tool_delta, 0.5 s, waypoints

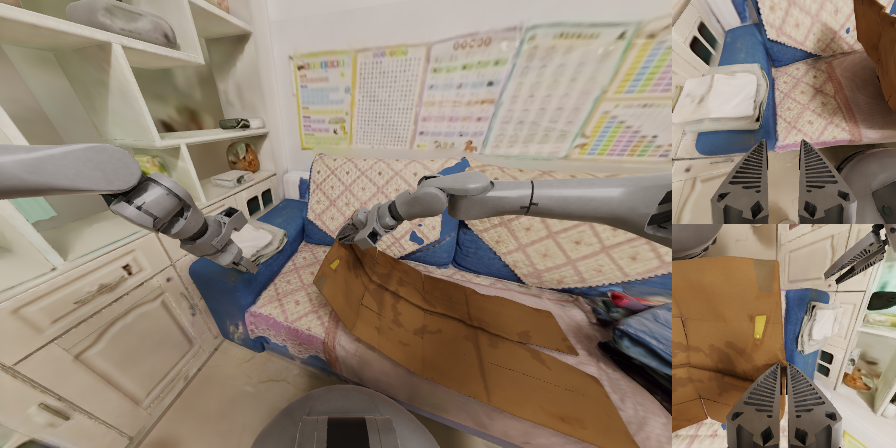R 15 378 555, -57 66 48, -67 -72 18, 9. L -288 416 460, 3 87 50, 90 19 -39, 59. Base. Camera 705, 0 50 87, 100 0 0

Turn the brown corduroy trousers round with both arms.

R535487616499499500491 L601415541523508502501
